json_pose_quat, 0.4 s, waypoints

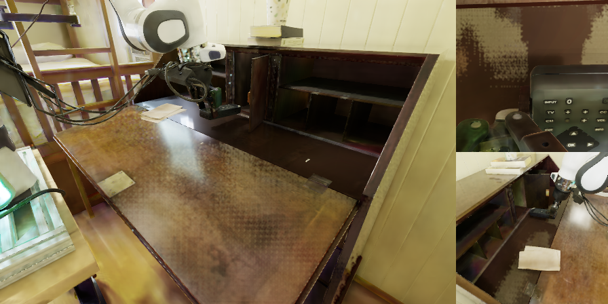R 544 -96 48, 24 1 -97, -1 100 1, 56. Camera 88 -655 286, 61 63 -48, 72 -70 0
{"arm": {"position": [0.544, -0.096, 0.048], "rotation": [0.122, -0.005, 0.992, 0.006], "gripper": 0.056}}

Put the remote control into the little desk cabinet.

{"arm": {"position": [0.652, -0.093, 0.034], "rotation": [0.156, 0.013, 0.988, -0.004], "gripper": 0.016}}
